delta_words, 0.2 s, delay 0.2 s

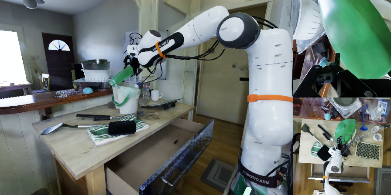R -127 83 1010, -51 64 58, 68 71 -19, 72. Camera 403, 0 26 97, 100 0 0

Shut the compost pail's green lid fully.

R right 37 down 46 away 5 tipnear 11 cw 12 tipleft 13 open 1
